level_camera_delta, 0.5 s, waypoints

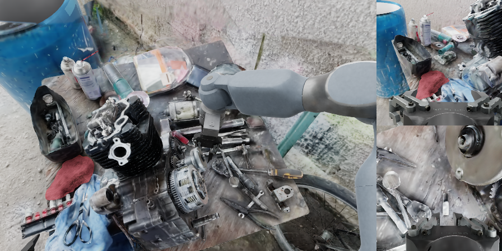R 55 865 349, -7 95 -30, -99 -3 15, 25. L -398 666 95, 18 59 79, 98 -2 -20, 103. Camera 901, 0 87 49, 100 0 0

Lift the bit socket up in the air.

R497528492499498501499
